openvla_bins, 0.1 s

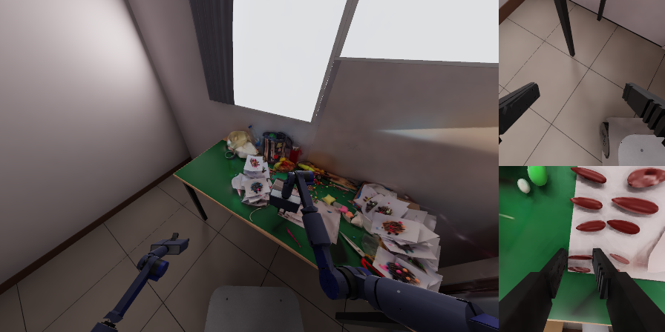R 181 256 788, 2 73 69, 92 26 -30, 25. L -410 443 831, 3 21 98, 100 -1 -2, 82. Base. Camera 746, -2 -72 -69

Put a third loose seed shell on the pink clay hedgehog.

128 128 128 128 128 128 75 128 128 128 128 128 128 255 128 128 128
